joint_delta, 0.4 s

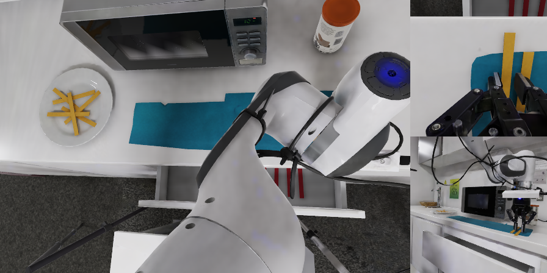R joints -29 10 -9 -121 3 131 -41, 448 -348 20, 0 0 -100, -1 100 0, 24. Camera 293 -198 714, 20 21 -96, 5 -98 -20

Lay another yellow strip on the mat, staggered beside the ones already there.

R511459510489491470518501
